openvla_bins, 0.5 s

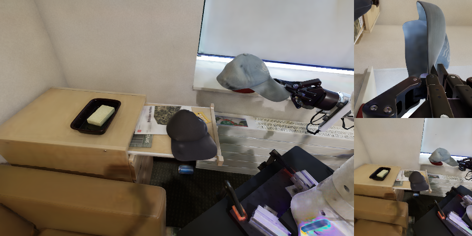R 432 -117 666, -93 -34 11, 18 -73 -66, 10. Camera 525, 6 -76 -65

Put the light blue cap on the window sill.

174 126 135 126 152 148 1
